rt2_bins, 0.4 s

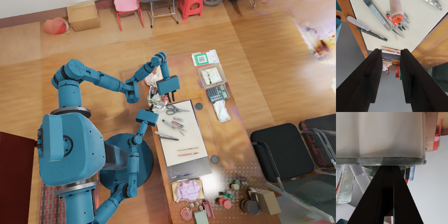R 390 277 96, 46 81 -37, -87 49 0, 0. L 527 247 210, 5 -67 -74, 98 17 -9, 19. Camera 391 -194 1362, 8 30 -95, 97 -24 0

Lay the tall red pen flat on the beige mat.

0 128 128 128 128 128 128 255 130 139 127 124 136 141 189
